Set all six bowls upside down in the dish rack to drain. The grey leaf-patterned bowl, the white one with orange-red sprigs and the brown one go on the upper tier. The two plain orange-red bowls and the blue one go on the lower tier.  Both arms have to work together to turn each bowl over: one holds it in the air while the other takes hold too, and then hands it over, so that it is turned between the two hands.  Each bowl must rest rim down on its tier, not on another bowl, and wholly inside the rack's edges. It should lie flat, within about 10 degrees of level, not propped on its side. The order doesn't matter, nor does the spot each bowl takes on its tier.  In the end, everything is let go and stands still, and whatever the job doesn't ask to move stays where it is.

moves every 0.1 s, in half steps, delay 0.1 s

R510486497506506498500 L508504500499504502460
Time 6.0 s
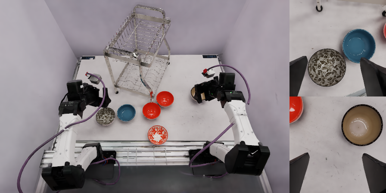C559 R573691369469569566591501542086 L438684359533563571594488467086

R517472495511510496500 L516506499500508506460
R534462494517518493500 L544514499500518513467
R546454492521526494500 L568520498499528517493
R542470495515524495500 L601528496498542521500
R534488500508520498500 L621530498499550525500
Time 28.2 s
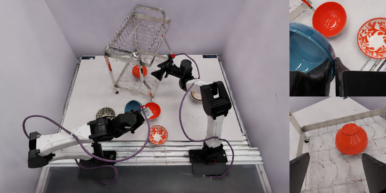C559 R512688410413501549548525584085 L491685331559549564564521426007

R538440346419516542500 L575312546524460367494
R522446355410526549500 L560320538520468375494
R513458364401532553500 L547330530515474385494
R502472372394536562500 L532362522512482410494
R499480381388538570500 L521388514509488433494
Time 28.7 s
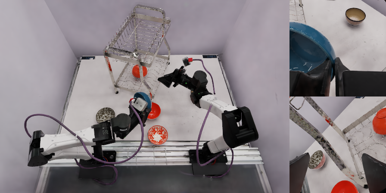C559 R517669380419496559540568561085 L502668337563509577578489438007

R497490390387538575500 L511412507507492450494
R496496399389536576500 L505426503507494462494
R495508416401528566500 L502438501505496469494
R494520433410522555500 L502444499504498474494
R493544464428516532500 L502448499505498475494
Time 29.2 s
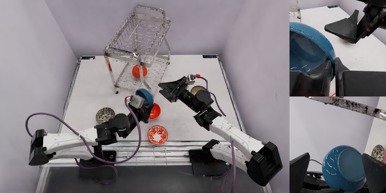C559 R513655354428491569503599515085 L503663338561501579578480440007

R489566485442512516500 L502448499506498477494
R493574504458510500500 L501452498506498477494
R497570509471508494500 L501458498505500482494
R499558511481506491500 L502468499504500486494
R498554507484502490500 L500478500501500491494
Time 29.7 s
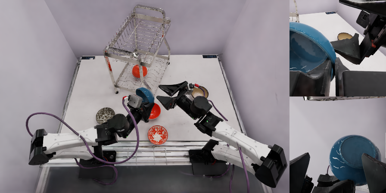C559 R512657352432497573492600497085 L504659338560494580577475441007

R497554505486502488500 L500486500
R495554504486500488500 L500492500
R497550503488500489500 L500494500
R496534501491500492500 L500494500
R498516499 L500494500
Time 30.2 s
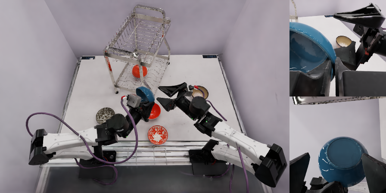C559 R512664352432504574497600491085 L504658338560493580576474441007

L500494500
R500492500
R500490500
R500490500 L500504500
R500492500 L500506500
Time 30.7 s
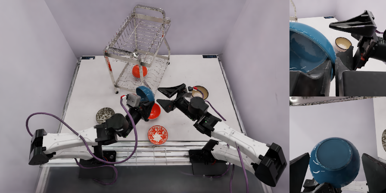C559 R512665352432506573498599490085 L504656338559492580576473441007

R500492500 L500506500
R500492500 L500506500
R500492500 L500504500
R500492500
R500492500
R500492500
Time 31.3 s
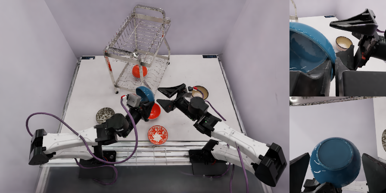C559 R512665352432506573498599490085 L504657338559493580576474441007

R500492500
R492486507503502503500
R481480514506504506500
R461484516504504505500
R446488516503504503500
R447492506501502502500
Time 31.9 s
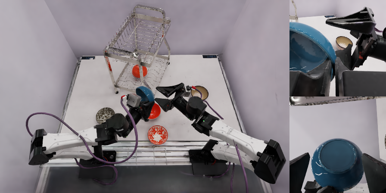C559 R507664353433505574497600491085 L504657338559493580576474441007

R460488498501500502500
R482480497
R491480497
R493486498
R496494501
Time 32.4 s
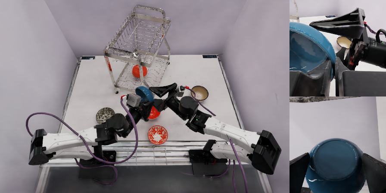C559 R502664353433505574497599490085 L503657339559493581577474442007

R496494501
R496494501
R498494501
R498494501
R499496498
R499496498
R499496498
R499496498
R499496498
R499496498
R499496498
R499496498
R499496498
R500496500501500502495
R500496500501500502495
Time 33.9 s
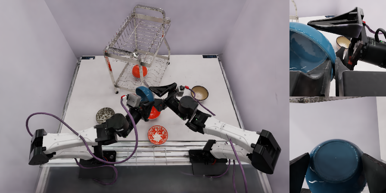C559 R502664353433505574497599490084 L503657338559493580577474441007

R500496500501500502490
R499496498501500502490
R499496498501498502490
R496498495501496502490
R496496495501496502490
